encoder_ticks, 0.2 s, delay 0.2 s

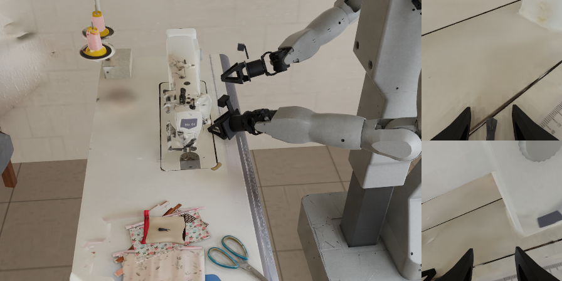R joints 11 -43 27 109 -61 13 -30, 529 -260 106, 96 -1 -26, -12 -90 -41, 40. L joints 4 5 -31 -81 2 19 8, 586 -97 12, 70 -54 -46, -62 -79 -2, 41. Torso joints -240. Base. Camera 760 1349 1129, -9 -77 -63, -99 11 0
2174,1558,2358,3285,1350,2199,1703,40,2097,2106,1693,1123,2066,2268,2143,41,-240,0,0,2048

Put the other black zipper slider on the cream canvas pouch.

2174,1558,2358,3285,1350,2200,1703,42,2099,2106,1693,1123,2061,2275,2133,0,-240,0,0,2048
